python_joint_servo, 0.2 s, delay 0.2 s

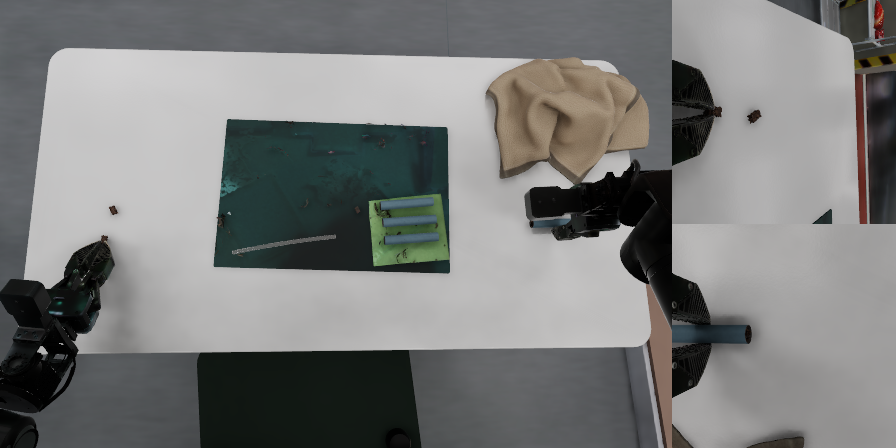R joints -33 -45 41 -46 35 -3 61, 413 -523 18, -1 -9 -100, 100 -8 0, 18. L joints -5 49 -49 -72 54 -13 8, 446 344 17, 81 -14 -58, -18 -98 0, 5. Camera 308 -34 850, 17 -7 -98, -10 -99 5
right.servo_j([-0.582, -0.778, 0.720, -0.795, 0.616, -0.053, 1.064])
right.gripper.move(0.018)
left.servo_j([-0.085, 0.852, -0.850, -1.257, 0.935, -0.233, 0.137])
left.gripper.move(0.005)

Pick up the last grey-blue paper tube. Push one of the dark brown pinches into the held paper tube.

right.servo_j([-0.461, -0.876, 0.657, -1.169, 0.585, 0.165, 1.197])
right.gripper.move(0.011)
left.servo_j([-0.114, 0.966, -0.884, -1.491, 0.902, -0.076, 0.168])
left.gripper.move(0.001)
